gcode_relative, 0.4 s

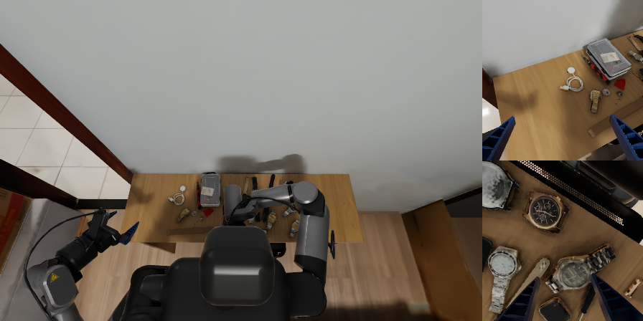R 269 -18 45, -6 -5 -100, -56 83 -1, 56. L 239 402 256, 74 -34 -58, -39 -92 4, 101. Camera 42 -38 1143, 45 0 -89, 0 -100 0

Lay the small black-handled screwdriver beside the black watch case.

T1 G91 G1 X15.7 Y43.3 Z-6.0 A-0.5 B0.9 C-19.9 S56.0
